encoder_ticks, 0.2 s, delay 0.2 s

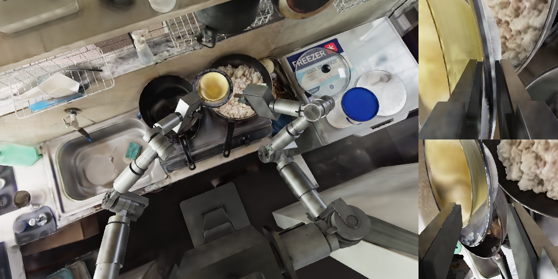R joints 154 -94 -64 -103 18 130 52, 553 -275 514, 62 47 -63, -49 -39 -78, 25. L joints -147 -105 146 -78 -36 64 81, 612 -135 465, 38 -71 -59, -28 52 -81, 6. Camera 276 -40 1353, 19 -7 -98, -36 -93 0
3802,980,1324,871,2257,3524,2635,25,371,852,3710,1166,1637,2778,2970,6

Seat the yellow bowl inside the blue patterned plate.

3819,986,1242,941,2217,3506,2656,18,371,852,3710,1166,1637,2778,2970,0
